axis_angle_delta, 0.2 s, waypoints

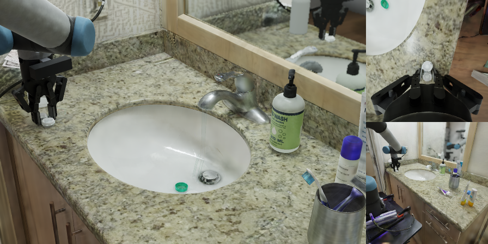R 442 444 21, 0 0 -100, -100 0 0, 31. Camera -71 -594 632, 59 64 -49, 73 -68 0

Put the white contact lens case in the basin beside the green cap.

position: 0.0 0.0 0.3; rotation: 0.05 -0.09 -0.99 0.4; gripper: 0.0
